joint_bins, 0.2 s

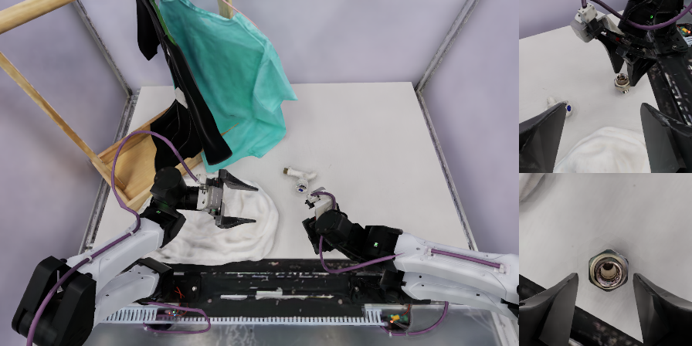R joints 62 54 23 -20 22 24, 148 -125 59, 59 34 -73, 51 -86 1, 55. L joints -24 61 20 40 69 15, 170 56 204, -6 -100 -1, -97 6 -24, 72. Camera -110 13 856, 49 3 -87, 1 -100 -3

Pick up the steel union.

128 128 128 128 128 128 161 128 128 128 128 128 128 215
